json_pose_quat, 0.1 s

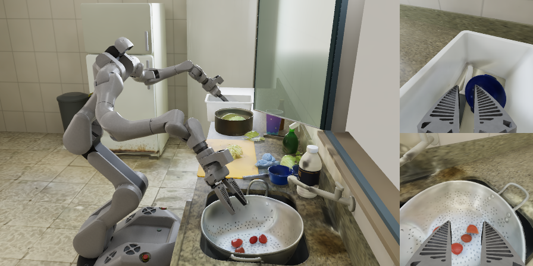R 621 -639 228, 57 -36 -74, -53 -85 0, 69. L 541 663 263, 64 30 -70, 44 -90 1, 34. Camera 604 -1763 920, -10 93 -34, 99 11 0
{"right": {"position": [0.621, -0.639, 0.228], "rotation": [0.101, 0.897, -0.254, 0.347], "gripper": 0.069}, "left": {"position": [0.541, 0.663, 0.263], "rotation": [0.082, -0.899, -0.208, -0.377], "gripper": 0.034}}

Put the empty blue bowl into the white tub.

{"right": {"gripper": 0.070}, "left": {"position": [0.538, 0.659, 0.300], "rotation": [0.085, -0.900, -0.203, -0.377], "gripper": 0.035}}
